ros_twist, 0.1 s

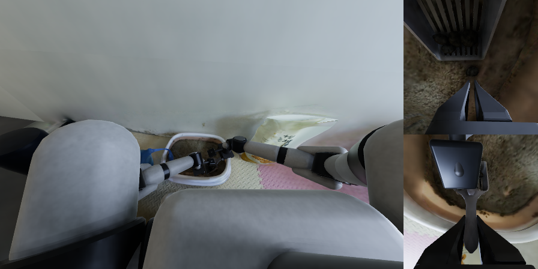R 460 -83 127, 5 6 -100, 96 28 6, 21. L 404 68 33, 2 -10 -99, -97 -26 0, 9. Base. Camera 64 59 753, 69 -1 -72, 0 -100 1

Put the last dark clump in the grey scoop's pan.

right_twist: {linear: {x: 0.000, y: 0.000, z: 0.000}, angular: {x: 0.00, y: 0.00, z: 0.00}}
right_gripper: {position: 0.000}
left_twist: {linear: {x: 0.007, y: 0.001, z: -0.001}, angular: {x: -0.01, y: -0.02, z: -0.01}}
left_gripper: {position: 0.008}
cmd_vel: {linear: {x: 0.000, y: 0.000}, angular: {z: 0.00}}
